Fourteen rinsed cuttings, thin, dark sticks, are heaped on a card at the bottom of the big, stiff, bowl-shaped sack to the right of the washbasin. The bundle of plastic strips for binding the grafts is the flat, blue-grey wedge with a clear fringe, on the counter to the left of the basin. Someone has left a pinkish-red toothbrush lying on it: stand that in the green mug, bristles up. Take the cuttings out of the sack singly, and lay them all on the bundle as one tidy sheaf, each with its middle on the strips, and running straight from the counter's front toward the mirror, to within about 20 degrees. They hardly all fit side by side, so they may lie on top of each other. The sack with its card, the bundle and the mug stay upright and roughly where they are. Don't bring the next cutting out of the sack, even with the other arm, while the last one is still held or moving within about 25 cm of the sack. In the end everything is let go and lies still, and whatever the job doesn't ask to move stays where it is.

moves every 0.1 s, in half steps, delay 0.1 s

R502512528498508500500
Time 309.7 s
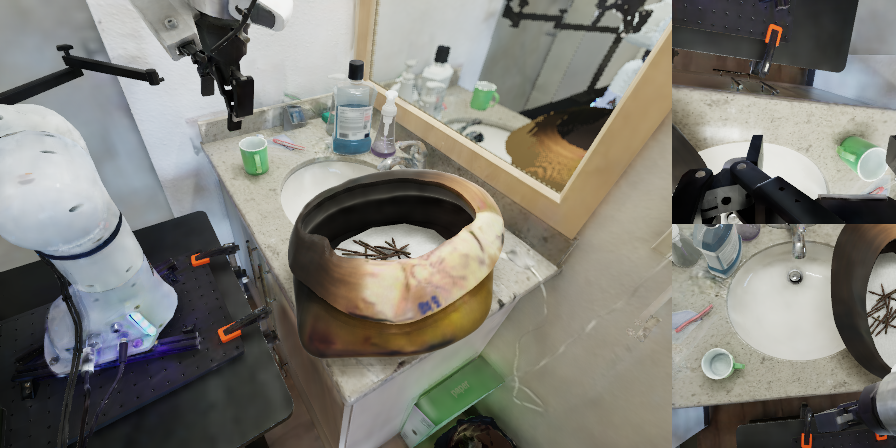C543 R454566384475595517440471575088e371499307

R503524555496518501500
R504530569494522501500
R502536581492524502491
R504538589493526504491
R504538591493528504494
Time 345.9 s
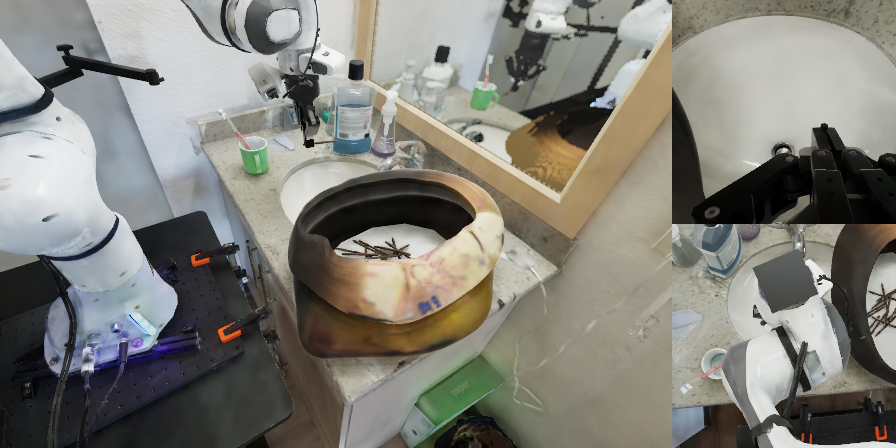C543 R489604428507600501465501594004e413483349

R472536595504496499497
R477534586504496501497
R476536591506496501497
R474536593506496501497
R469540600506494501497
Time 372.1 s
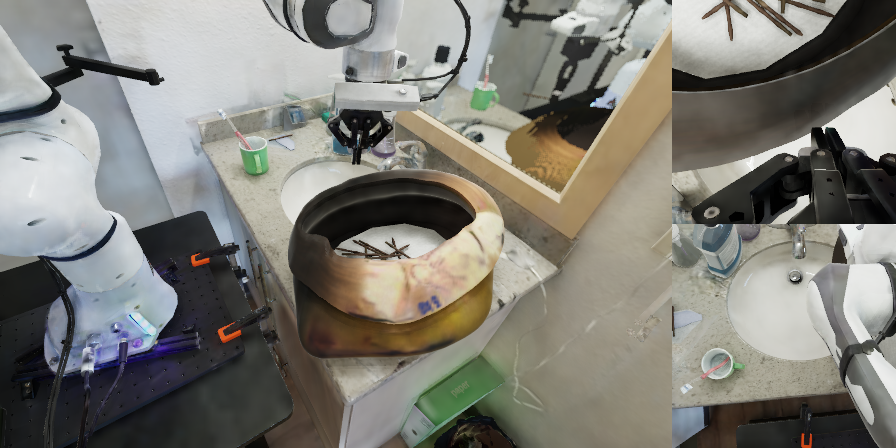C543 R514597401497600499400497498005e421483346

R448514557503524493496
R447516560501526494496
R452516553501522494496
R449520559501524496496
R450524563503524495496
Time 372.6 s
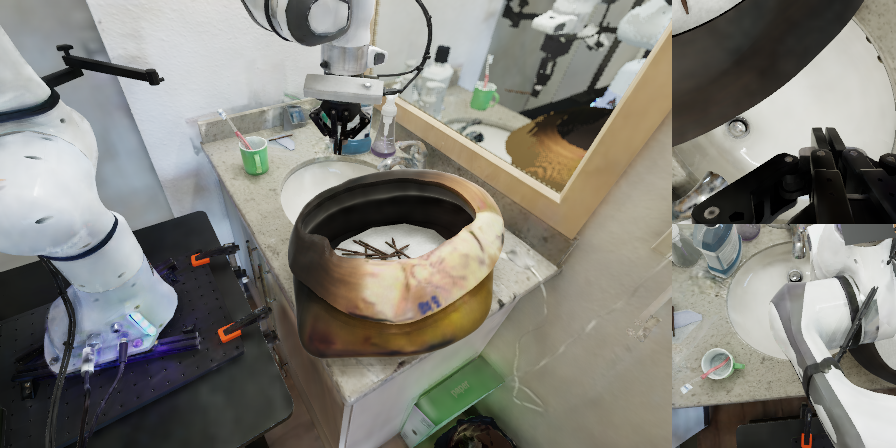C543 R505599413498600499401498513005e419483348

R456526556503522495496
R455530560503524495496
R454534564501524496496
R452536567501526496496
R451538571501526496496
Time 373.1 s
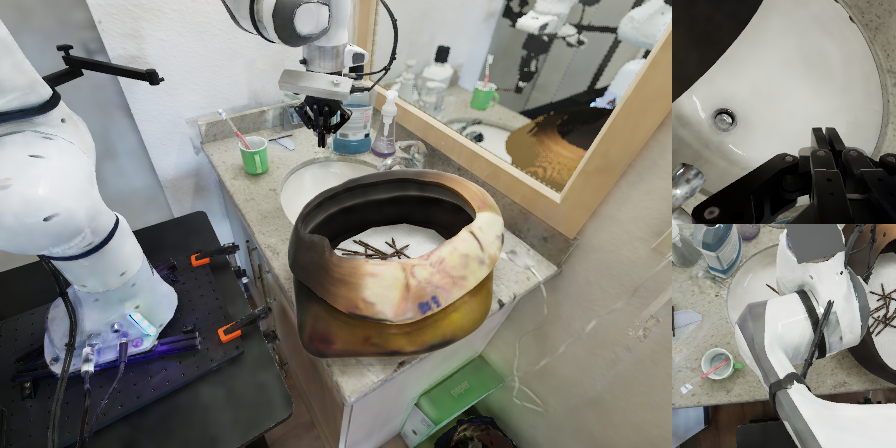C543 R496602425498600500404499528005e420484350

R454538573501526496496
R456538574499526496496
R471530557499520496496
R474528560499520494496
R474530564499520494496
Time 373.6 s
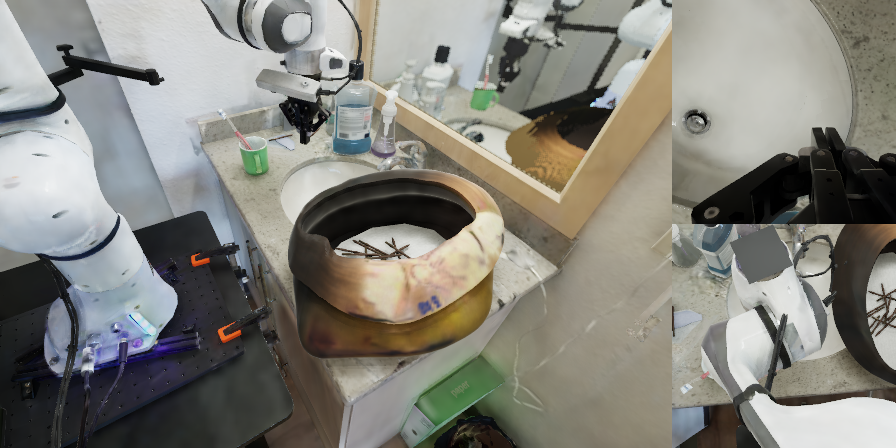C543 R485608438497600501410497544005e423485355

R468532572498522492496
R474530562499518494496
R472530565499518494496
R471532567499520494496
R466534574499524494496
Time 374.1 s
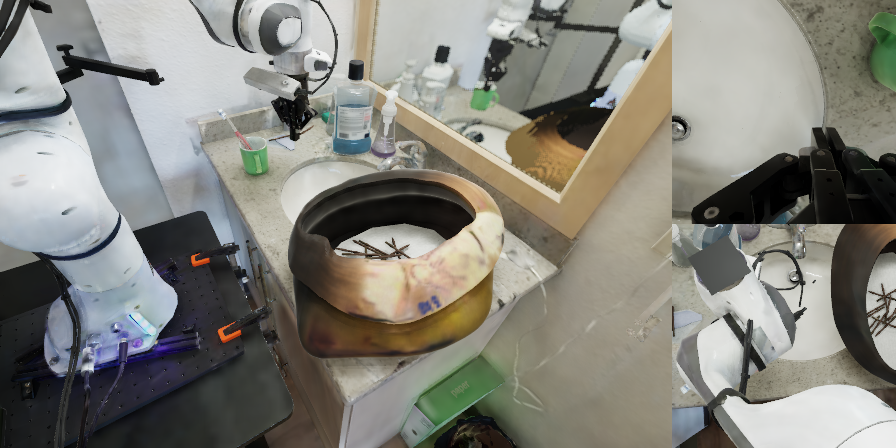C543 R478612450497600500418498556005e427487360

R472530563499518494496
R471532567499518494496
R471532569501520494496
R467536576501522494496
R472532565501518494496
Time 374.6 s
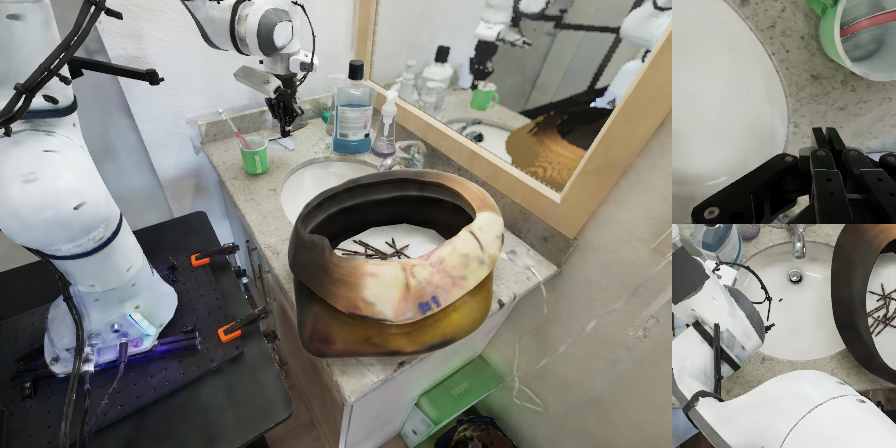C543 R470617462497600500427498568005e431490367

R471534567499518494496
R471534569498520492496
R467536576498522492496
R476532564498518492496
R474536564499518494496
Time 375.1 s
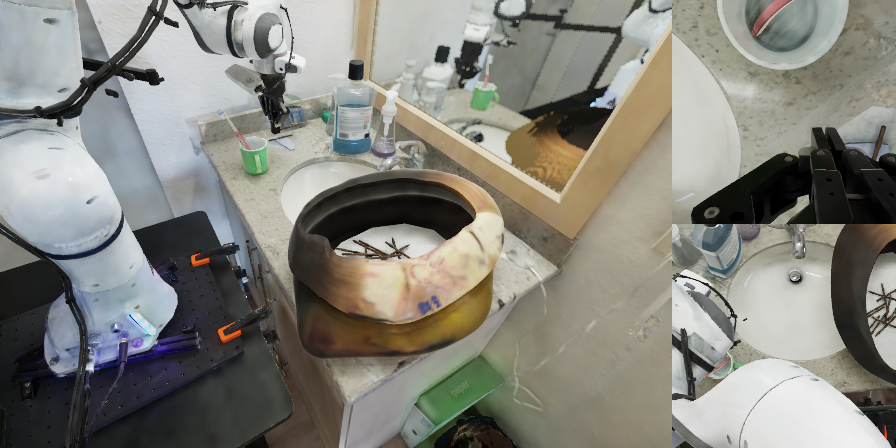C543 R461621474497600501438498578005e434495375

R478538564498520492496
R478538562498518492496
R484534552498514492496
R492540538498508492496
R503542524498504492496
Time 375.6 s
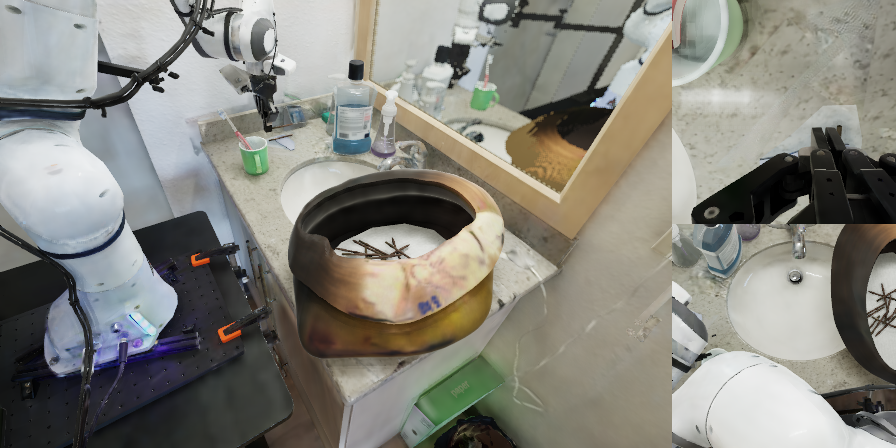C543 R454626485497600501448497585005e435500383

R508544517498502492496
R509540514498500492496
R509536513500500492496
R509532513500498492496
R508530511500498490496
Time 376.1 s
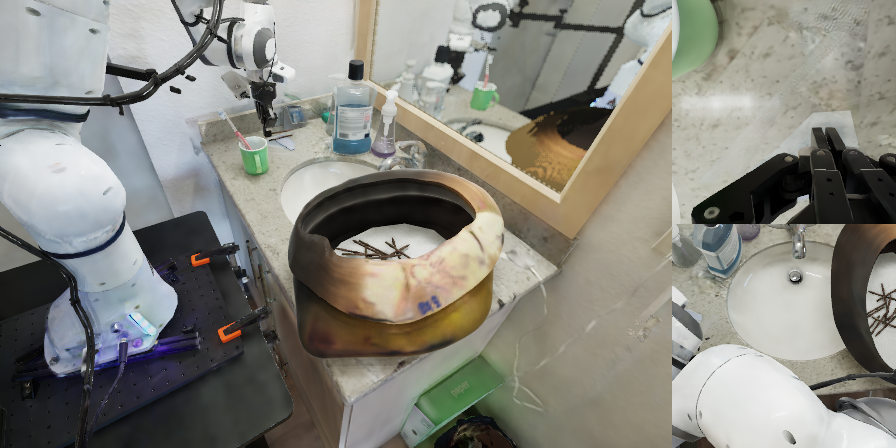C543 R452632487496600500451498587005e437504387

R506528511500498490496
R506528511500498490496
R506522509500498492496
R510518508500498492496
R511512506502496491496
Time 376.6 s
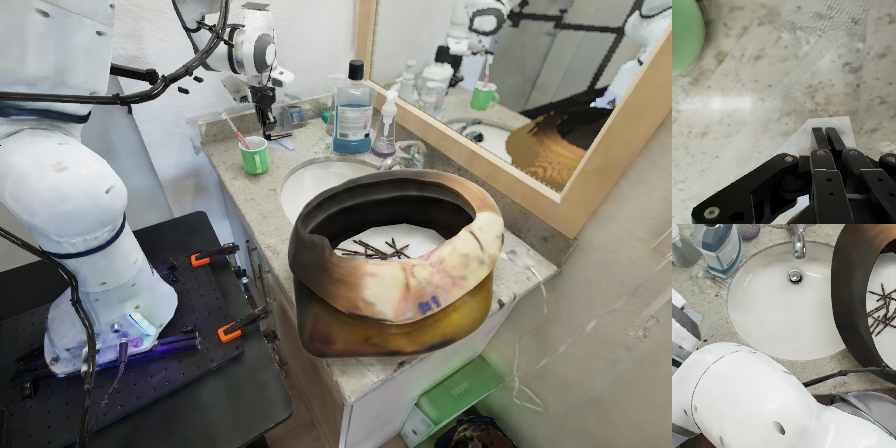C543 R452635489496600500452499588005e437506389

R511510504502496491496
R511510502500496490496
R511510502500496490496
R506508501500498492496
R502506502
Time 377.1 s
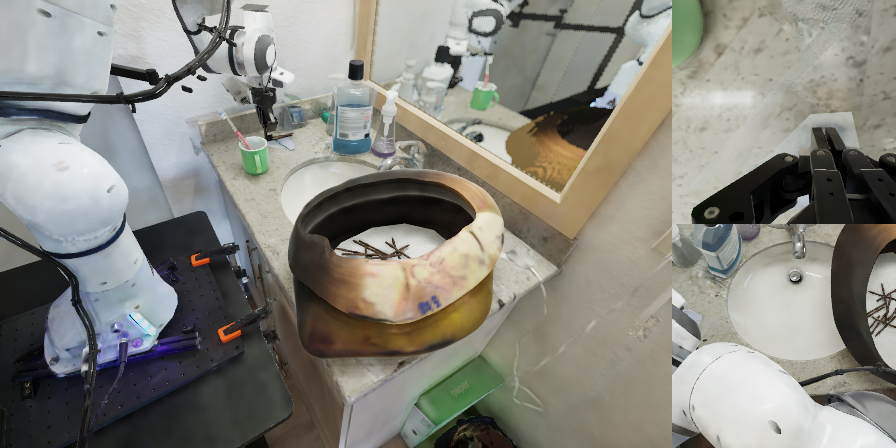C543 R453636489499600500451500587005e437506390

hold
hold
hold
hold
hold
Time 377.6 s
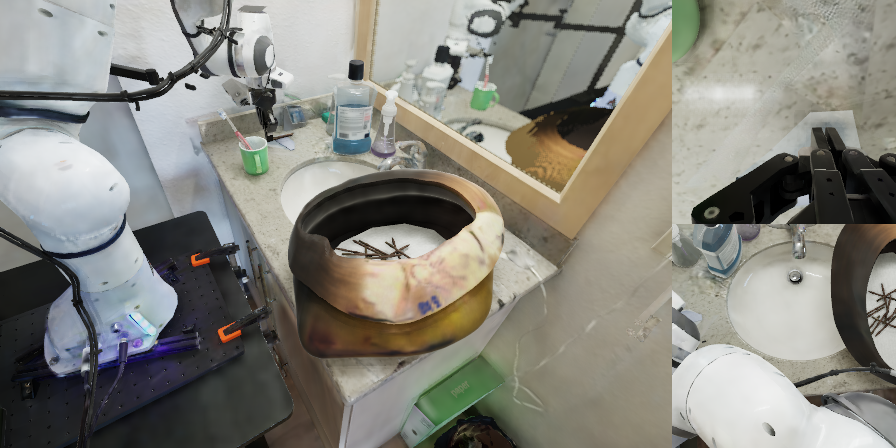C543 R453637490501600500451500587005e436507390

hold
R500498498500500500514
R500498498500500500512
R500498498500500500510
hold
hold
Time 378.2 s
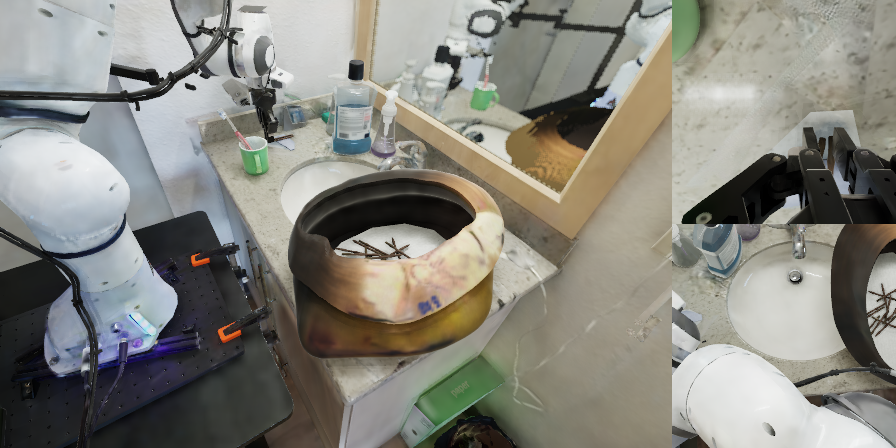C543 R453637490501600500451500587017e436507390

hold
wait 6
R504468489
R511436482
R527426460500502502500
R536426436498504502500
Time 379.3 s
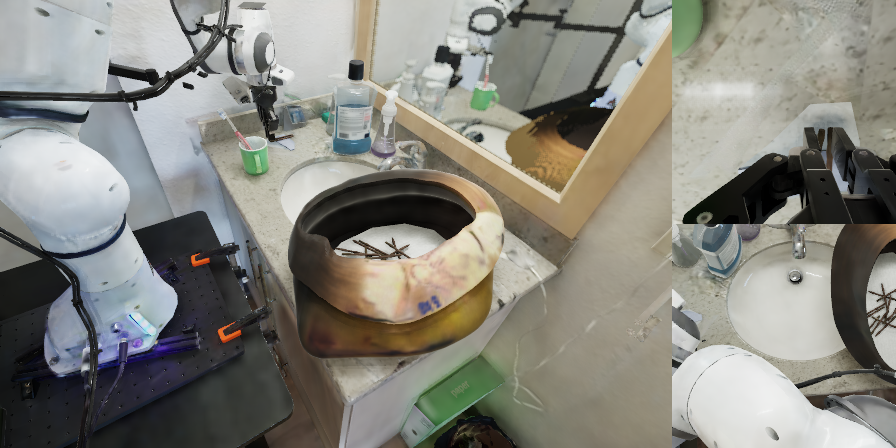C543 R455633490502600501451500587017e436505389

R534442426497504505500
R532454416495504507500
R531462414495502507500
R533464412498502509500
R521470431497500507500
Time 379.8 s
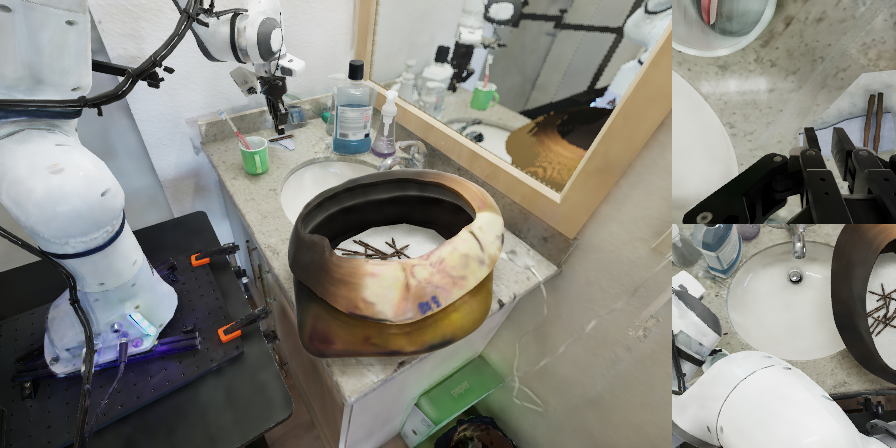C543 R465624478504600501456501590017e434498379

R523470432499502506500
R526468429499502506500
R533464424499502506500
R528470437499502506500
R530468435499502506500
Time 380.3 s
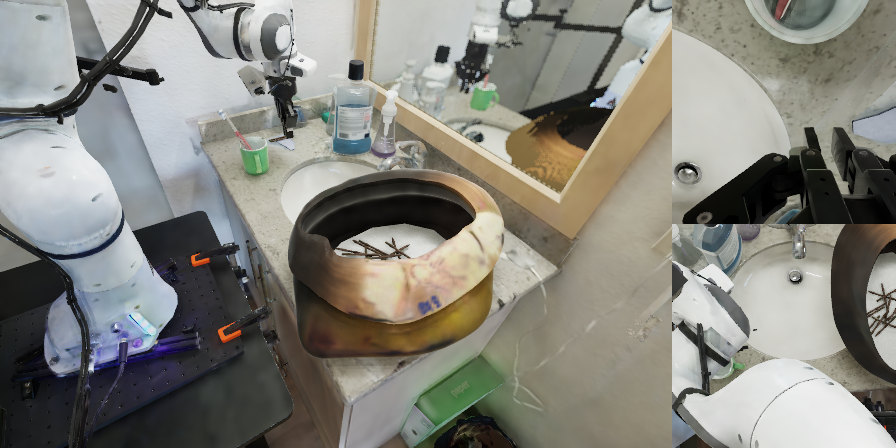C543 R473620466503600500459501591017e432493371

R529466431499502506500
R535464423500502508500
R524468438500500508500
R526468436501502506500
R527466433501502506500
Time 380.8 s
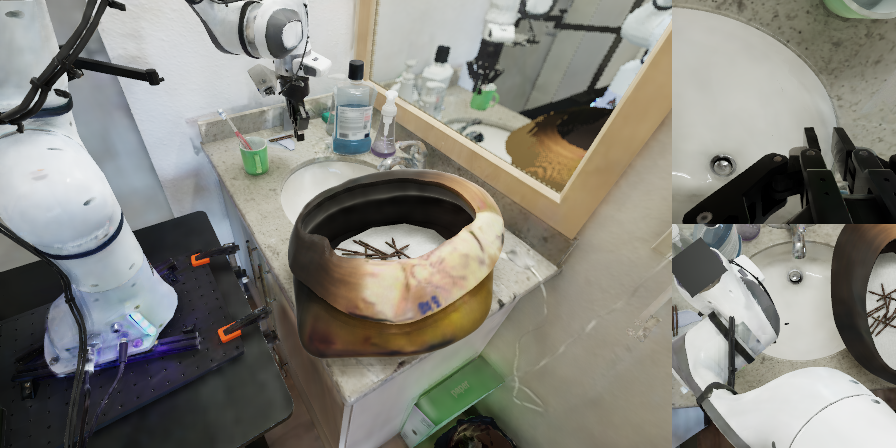C543 R481615455503600500463501593017e430489364

R534464426501502506500
R524468440499500506500
R526468440500502508500
R526466438502502508500
R533464432502502508500
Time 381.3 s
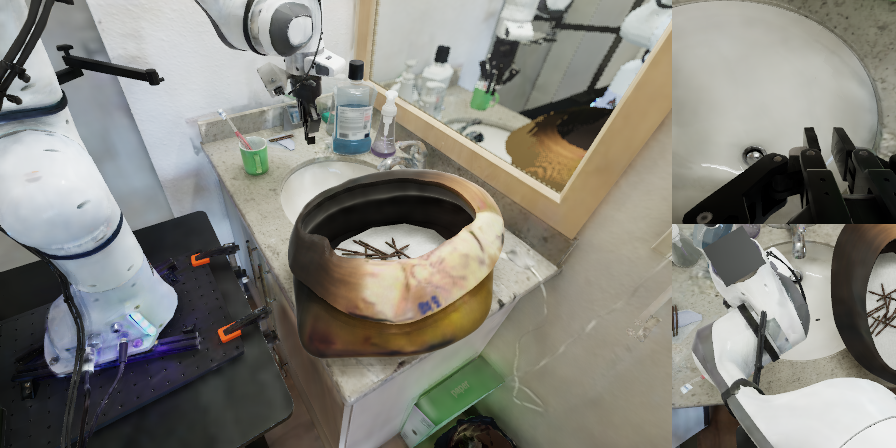C543 R489610443503600499467502594017e427487358

R523470444502500508500
R525468442502500508500
R527468441502502508500
R532466436504502507500
R537464429504502507500
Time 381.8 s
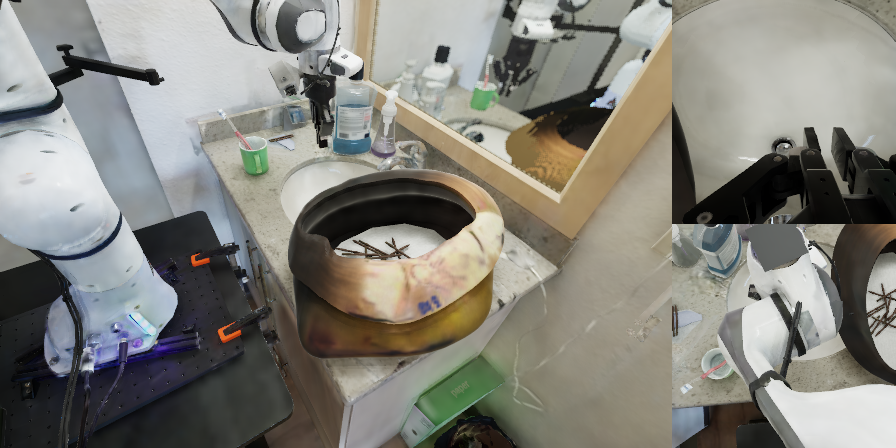C543 R498606432503600499471502596017e424485354

R538464427504502507500
R529468441503502505500
R529470441503502505500
R531472441504502507500
R526476448504500507500
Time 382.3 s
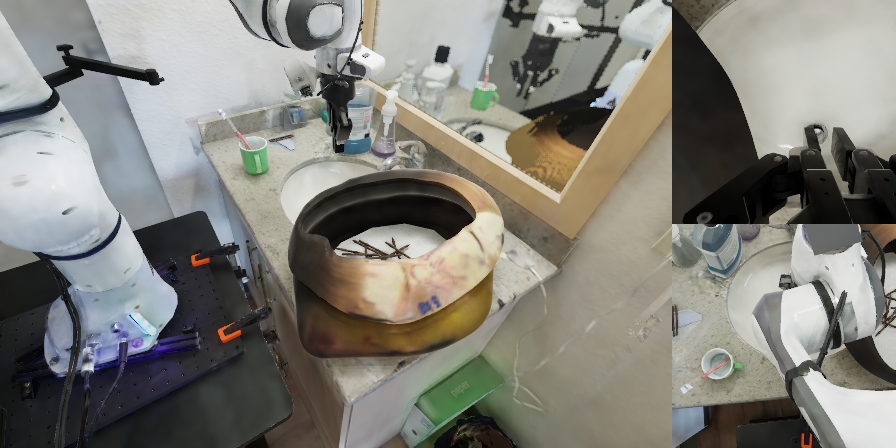C543 R507601418503600499476502597017e422484349

R531476443504500507500
R535476440504500507500
R530478449504500507500
R536478446504500507500
R540478445504502507500
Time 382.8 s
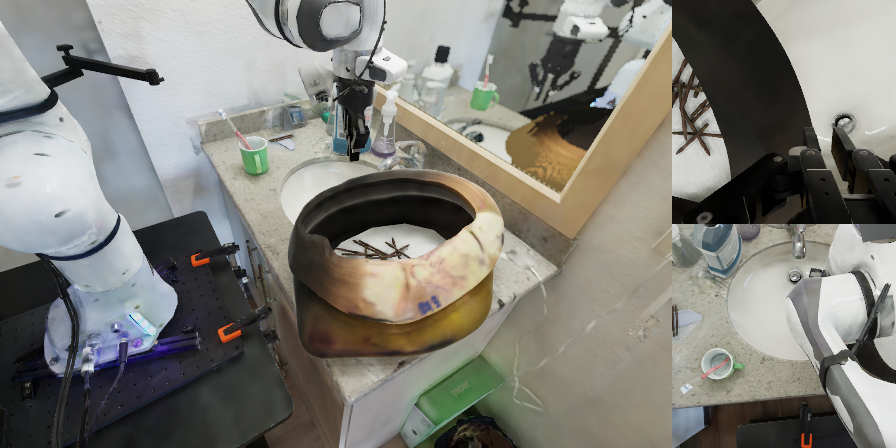C543 R515599406503600498480502598017e422484346

R537478454504500507500
R543480448503500505500
R548480445503500505500
R541484453503500505500
R546486448503500505500
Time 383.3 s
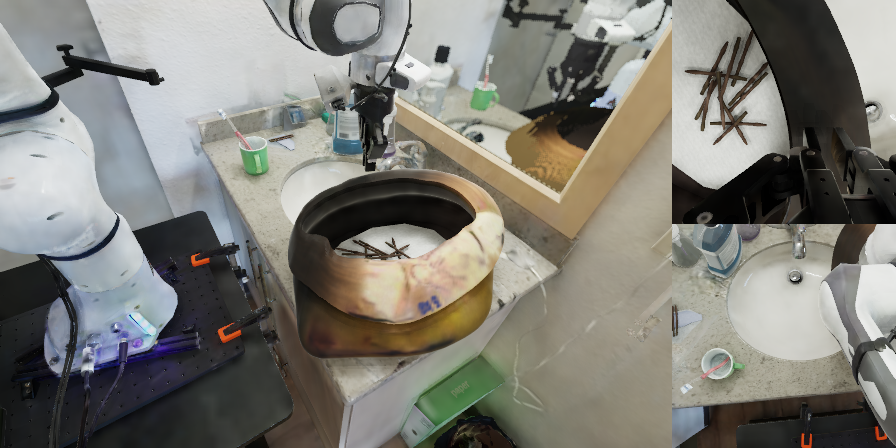C543 R523597394503600498485502599017e423484344

R552490445504500507500
R548492454504500507500
R555502450504500507500
R559512449504500507500
R553514459504500507500
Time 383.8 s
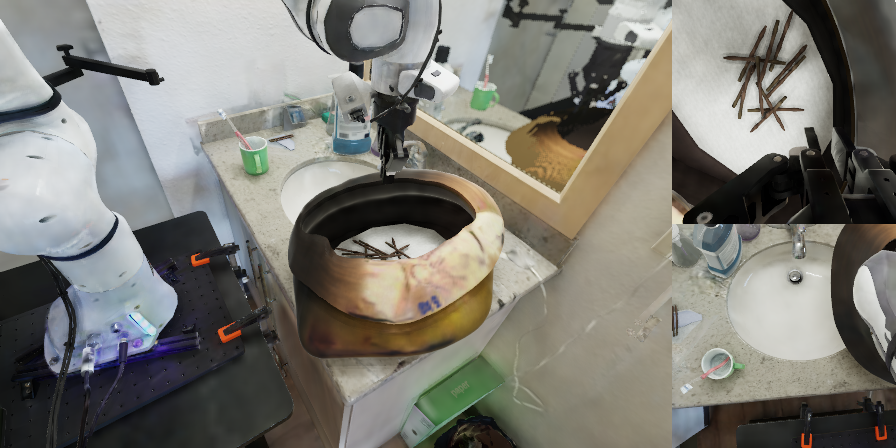C543 R530596381503600498489502599017e425484343

R555528460504498507500
R552536467503498505500
R551540471505498505500
R544530485505496503500
R539530492507496503500
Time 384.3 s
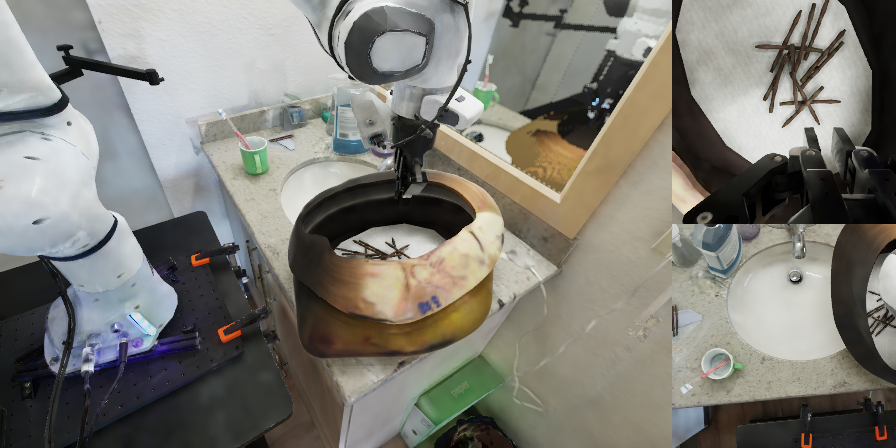C543 R537601371501600497492503600017e430485344

R536528499507496503500
R533528501507496503500
R531528502507494503500
R531524502506494501500
R529522502506494501500
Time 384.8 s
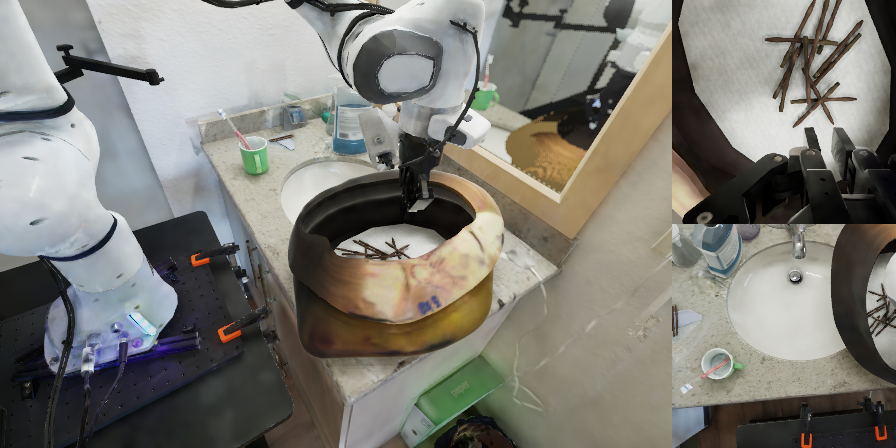C543 R539606368500600497492503600017e434487344

R527520503506496501500
R527520503507496503500
R526520505507496503500
R526514507506496501500
R524510509506494501500
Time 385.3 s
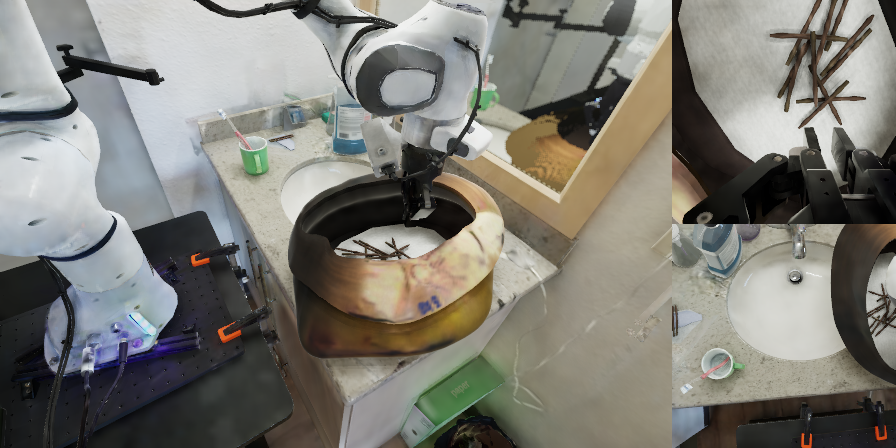C543 R541609366500600498492502600017e437487345

R522504510504494501500
R520502510504494501500
R520502510504496501500
R520502510505496503500
R516504509505496503500
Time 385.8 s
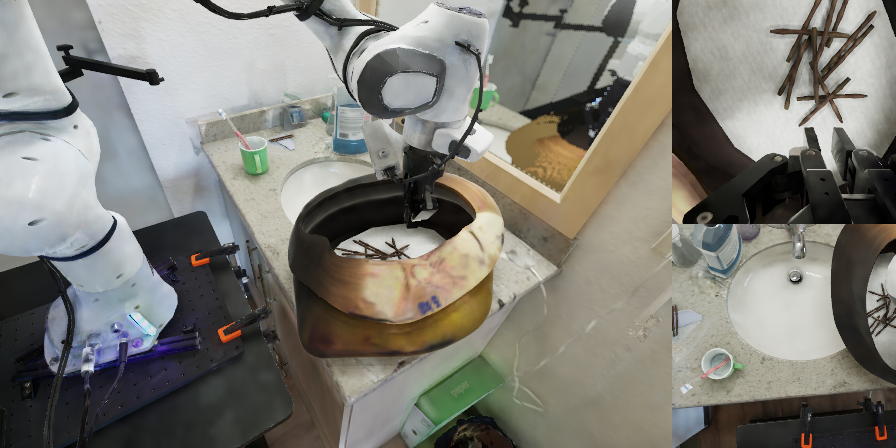C543 R542609367501600498491502600017e438488345

R511504506
R504504501
hold
R496498499
R494496499
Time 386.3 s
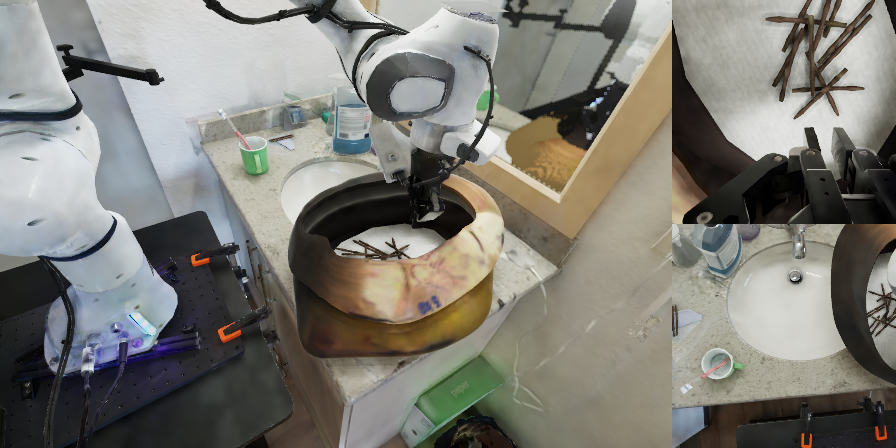C543 R544610368500600500490500599017e440489346

R494496499
R496496499
R496496499
R496496501
R496496501
R496496501
R496496501
R496496501
R496498501
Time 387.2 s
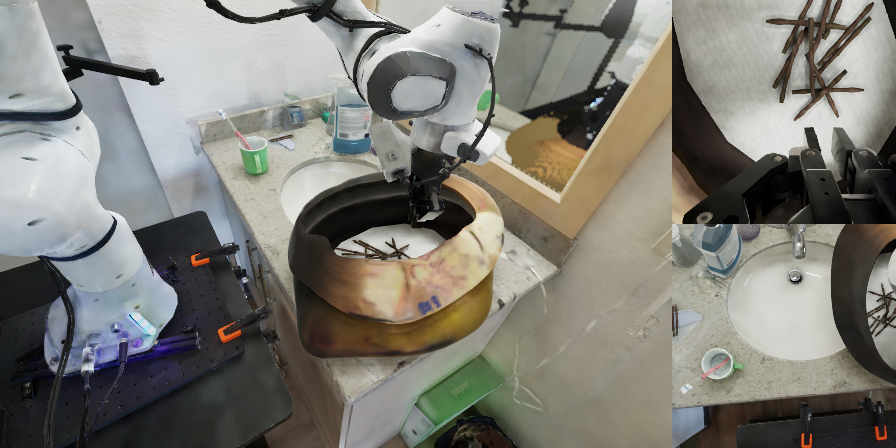C543 R544610368499600500490500599017e440489346

hold
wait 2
R496502499
R498512500500516500500
R502524500500530500500
R506534499500544498500
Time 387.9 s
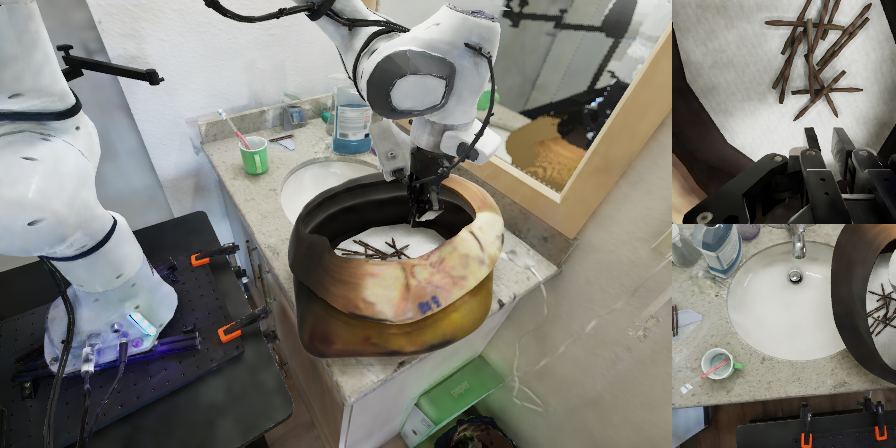C543 R543610368499600500493500600017e440489346

R512542500500550498500
R518550500499554496500
R523554501499554496500
R523556503497554496500
R525556503497554496500
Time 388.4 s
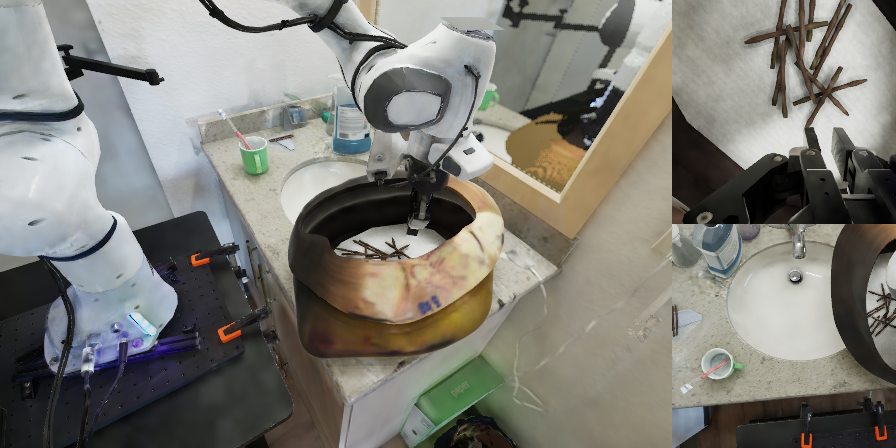C543 R543615367498600501522500597017e442490347

R525558503497554496500
R525560503499556496500
R525568503499542496500
R523570503497530496500
R521568504498518498500
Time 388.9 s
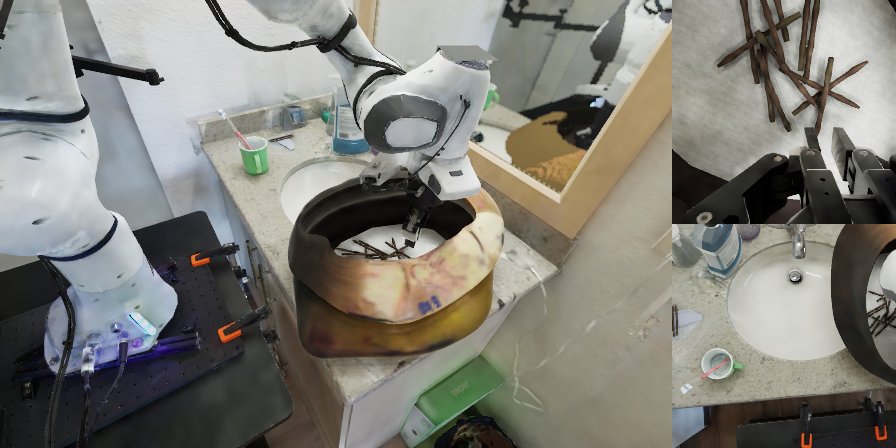C543 R544624367499600501550500587017e447492349

R521560504498514498500
R521546504497510496500
R523538503497508496500
R522534506499506496500
R522532506
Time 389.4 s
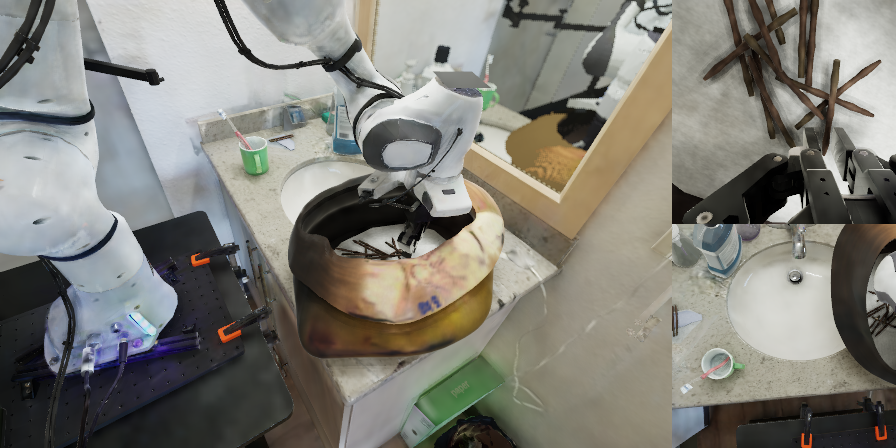C543 R544632366498600501555501583017e452495351

R521532504
R519530504
R519528504
R519528504
R519526504
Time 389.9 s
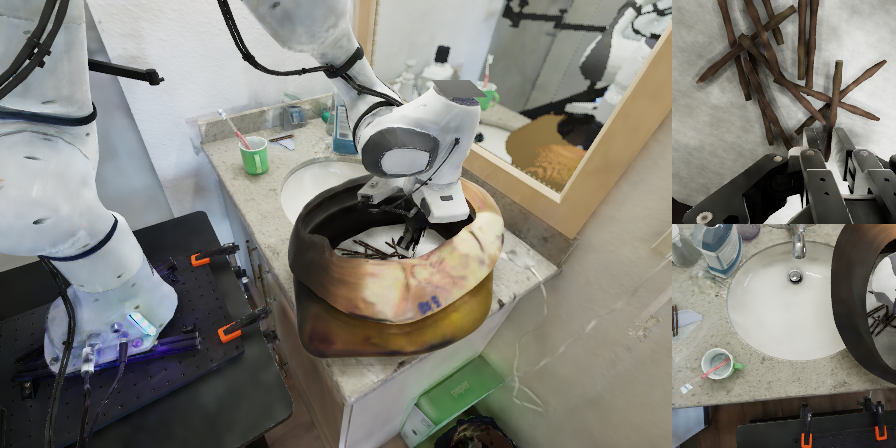C543 R545635366498600501556500583017e453496352

R517524505
R517520505
R517520505
R517520505
R517520505
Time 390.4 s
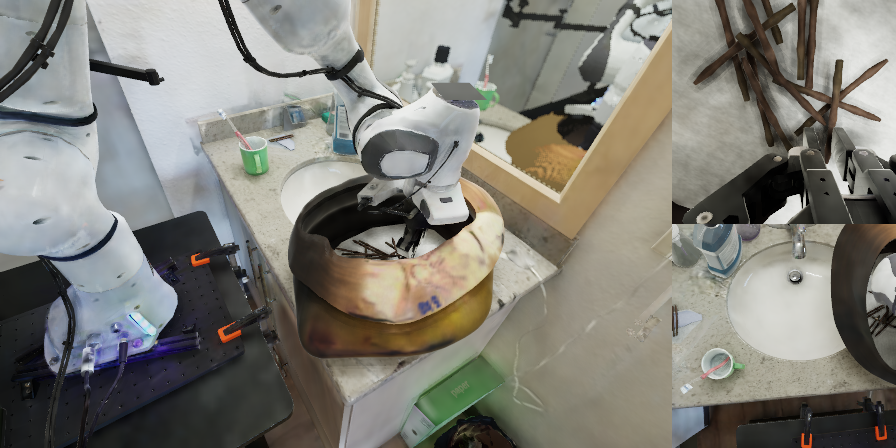C543 R545635366499600501556500583017e454497352

R515518505
R513512503
R509506502
R504500501
hold
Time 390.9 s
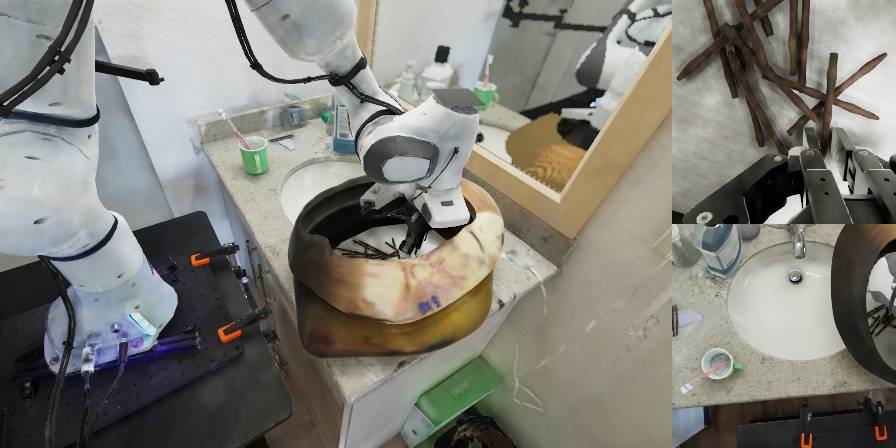C543 R547638367500600501556500583017e456498353

hold
hold
hold
R498500498498500500484
R498500498498500500484
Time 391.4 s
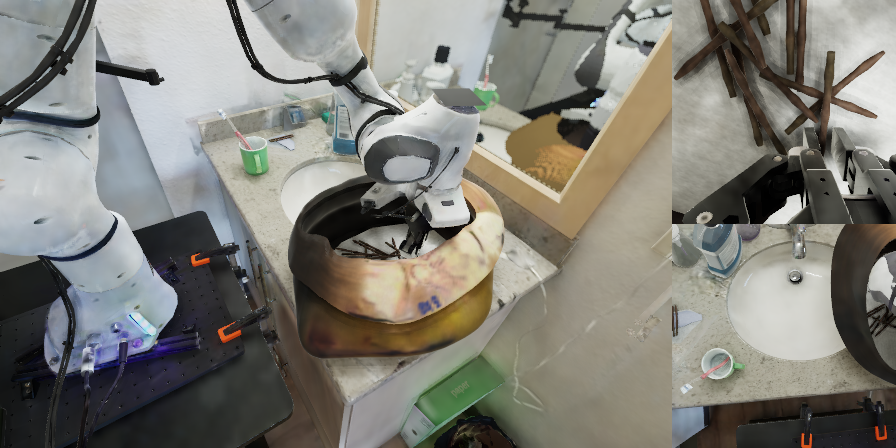C543 R547638367500600500557500582015e456499353

R498500498500498500488
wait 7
R498474498
R498450498
R496422499500492500496
R494396499498484500496
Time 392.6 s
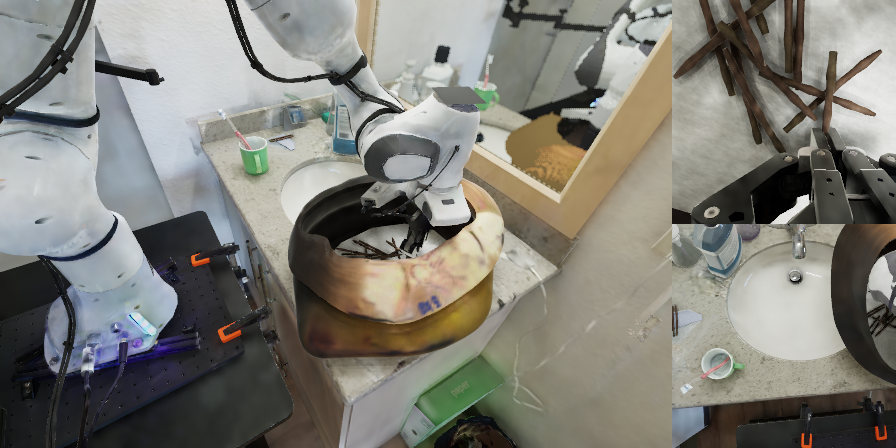C543 R547636367500600501557499582005e455498353

R487398497498470500496
R483410495498460502496
R479428496498454502496
R476442495498452502496
R474448495496450503496
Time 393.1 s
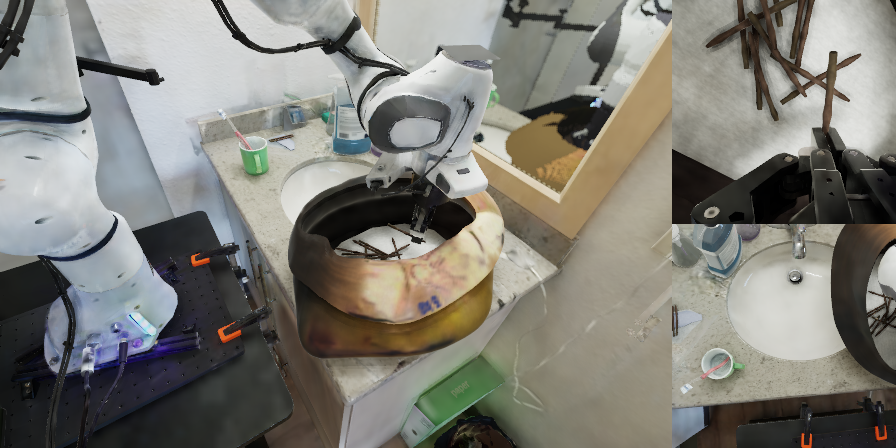C543 R548622368501600501539499592005e448493350

R473450495496448503496
R471448496498448502496
R471446498498448500496
R471446496498450500496
R470448494498452500496
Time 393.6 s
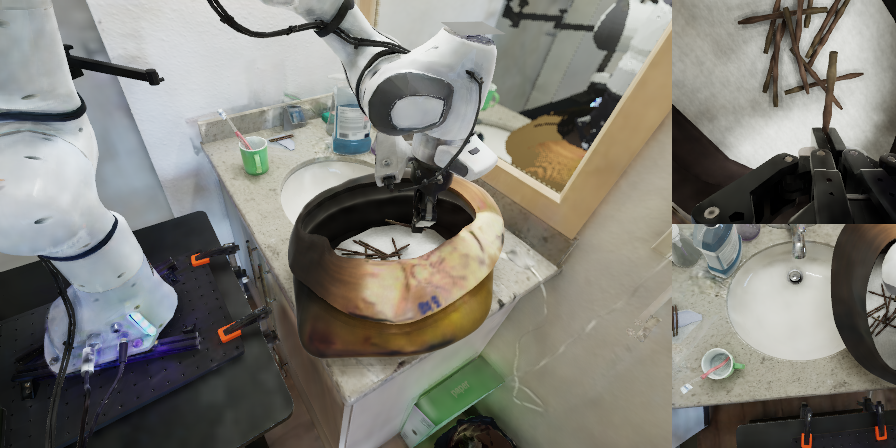C543 R546615369500600501508499600005e444491348

R474460493498466502496
R476472493498480502496
R480482492498488502496
R482486491498494500496
R482488491
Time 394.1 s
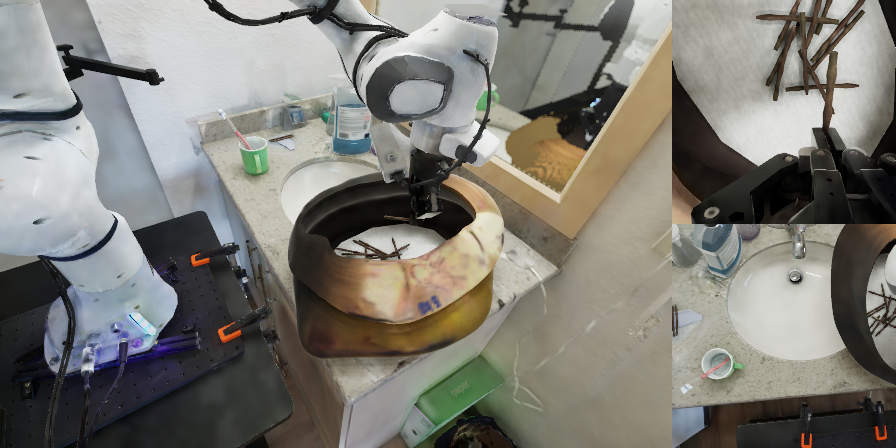C543 R545611369500600501492499600005e441489347

R484486493
R487486495
R489488496
R493494497
hold
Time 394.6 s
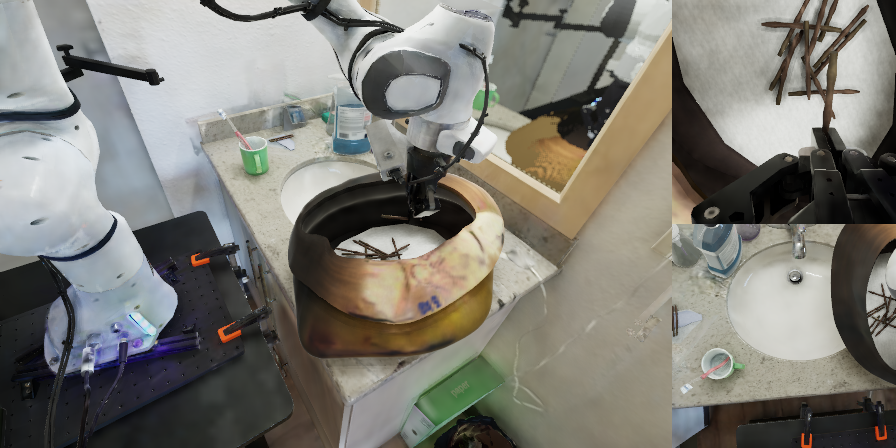C543 R543610368500600500490500600005e439488346

hold
R502504500
R504502501
R504502501
R504502501
R504502501
R504502501
R504502501
R504502501
R504502501
R504502501
R504502501
R504502501
R504502501
R504502501
R504500501
R504500501
R504500501
hold
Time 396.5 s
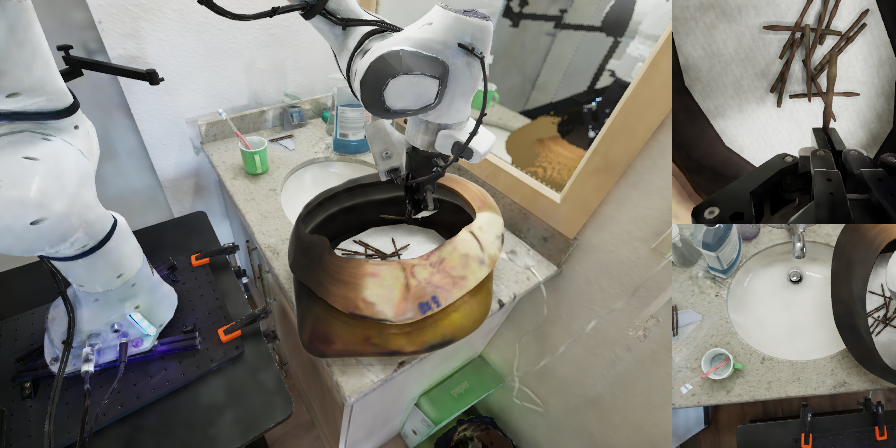C543 R542610368500600500490500600005e438488346

hold
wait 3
R491468514500496500496
R484438530500494498496
R466420554502490498496
R449408570502488498496
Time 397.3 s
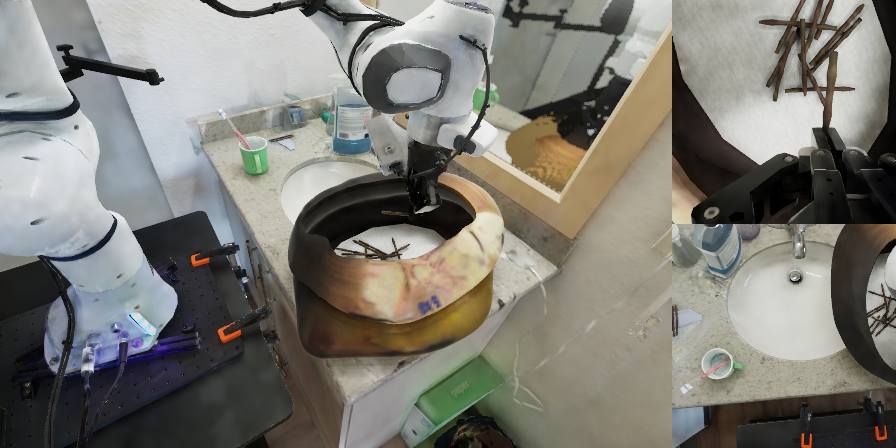C543 R543607371501600500489500599005e438488346

R436424578502488498496
R430444578502490498496
R435468562500492498496
R432488559500492498496
R430498559500492498496
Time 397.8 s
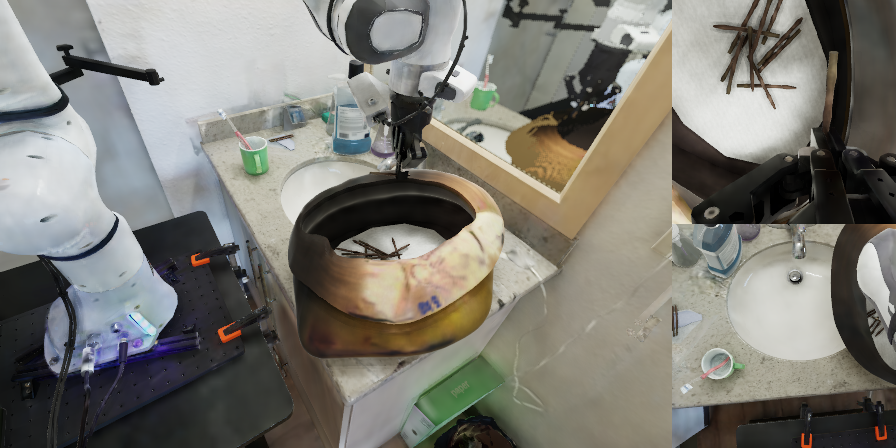C543 R536596387504600502482499598005e430485346

R437500552500492498496
R436500558502492498496
R439502561501492496496
R444502554501494496496
R443506559503494493496
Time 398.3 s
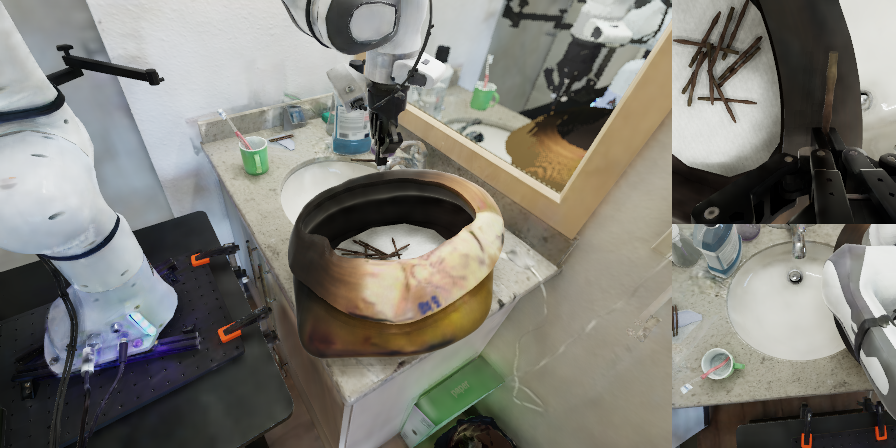C543 R528596399503600501477499597005e427485347

R441508563503494493496
R446506554503494495496
R442510557501494496496
R443512559501492496496
R449512551501494496496
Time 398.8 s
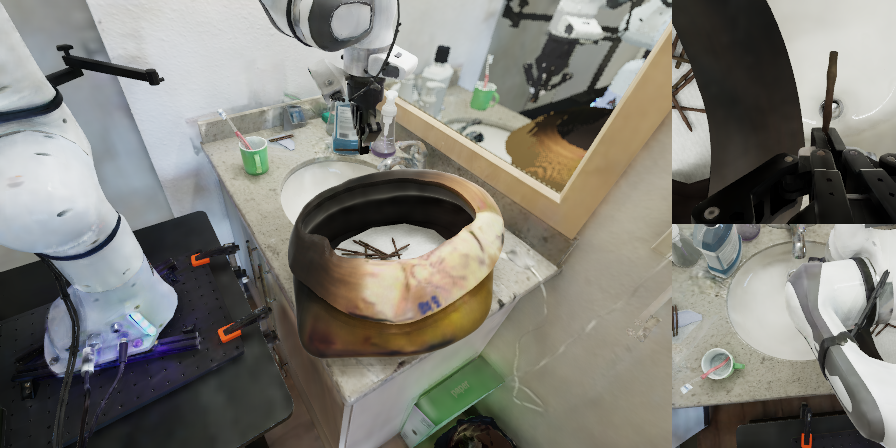C543 R519598413505600502474499596005e426485349

R448518557501494496496
R449522561501494496496
R456524554501494496496
R455528558501494496496
R454532563501494496496
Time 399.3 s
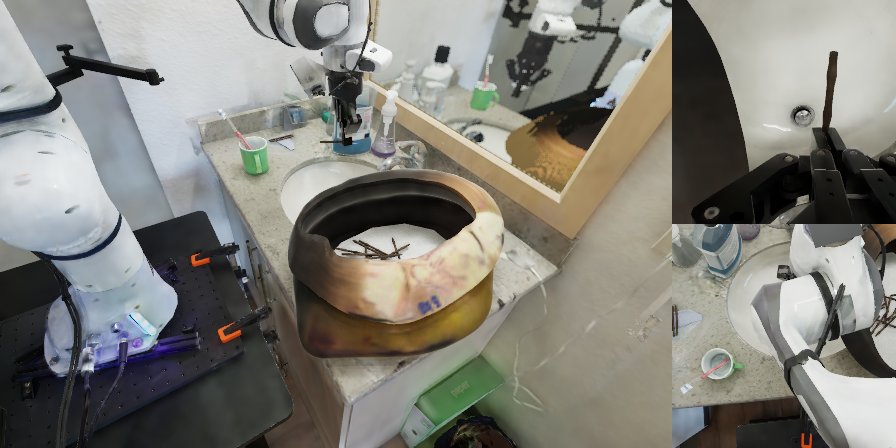C543 R511601426507600503470499595005e425485351

R454532563501494496496
R452534567501492496496
R453534569501492496496
R454534573502492498496
R465526556
